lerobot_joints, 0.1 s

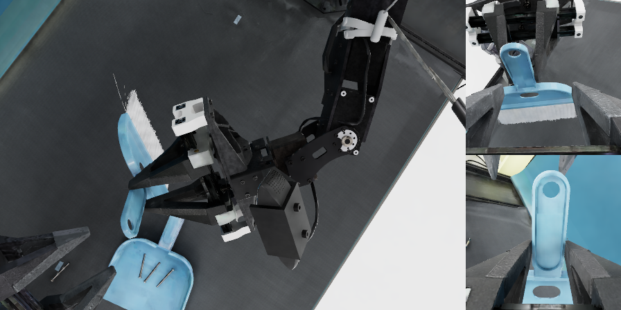R joints 23 10 12 -94 60 74, -25 53 297, 61 78 -11, 67 -43 61, 24. L joints 20 -38 47 -78 41 129, -24 130 321, -36 -90 -25, -62 43 -66, 53. Camera -104 6 713, 6 -9 -99, -82 -57 0
{"right_j1.pos": 23.0, "right_j2.pos": 9.9, "right_j3.pos": 12.2, "right_j4.pos": -94.1, "right_j5.pos": 59.7, "right_j6.pos": 73.9, "right_grip.pos": 38, "left_j1.pos": 19.5, "left_j2.pos": -38.0, "left_j3.pos": 47.3, "left_j4.pos": -78.4, "left_j5.pos": 40.8, "left_j6.pos": 129.5, "left_grip.pos": 85}

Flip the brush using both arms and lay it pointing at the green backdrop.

{"right_j1.pos": 23.7, "right_j2.pos": 12.6, "right_j3.pos": 12.0, "right_j4.pos": -98.6, "right_j5.pos": 61.5, "right_j6.pos": 77.1, "right_grip.pos": 0, "left_j1.pos": 18.0, "left_j2.pos": -35.8, "left_j3.pos": 47.2, "left_j4.pos": -83.2, "left_j5.pos": 40.1, "left_j6.pos": 133.4, "left_grip.pos": 86}
